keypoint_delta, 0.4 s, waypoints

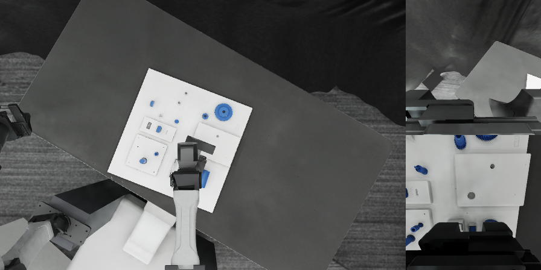R -46 1165 -85, 6 99 15, 93 0 -37, 11. L -528 973 91, -10 67 73, 99 3 11, 74. Camera 1194, 0 100 5, 100 0 0

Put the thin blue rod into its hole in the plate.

R501497502490500510515500501 L500500500500500500500500500
